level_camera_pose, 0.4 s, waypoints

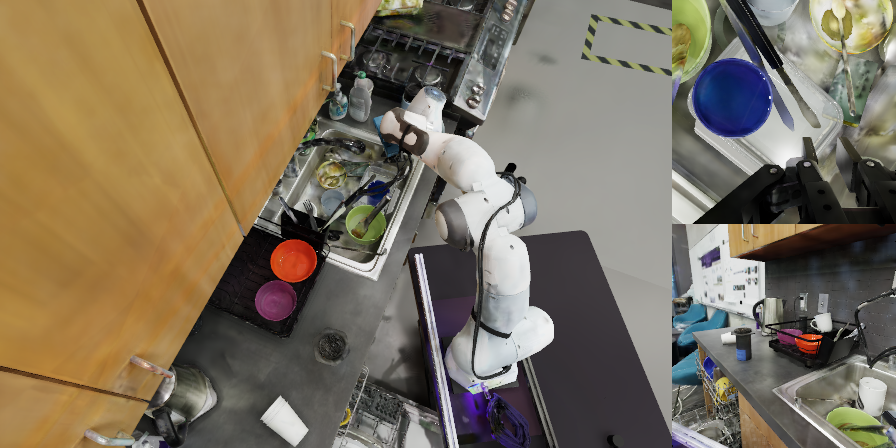R 171 1242 898, -33 95 2, -31 -13 94, 22. Camera 1445, 0 89 46, 100 0 0
R543811474467595502469487594022

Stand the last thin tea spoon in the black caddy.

R530831488452588501471483594023
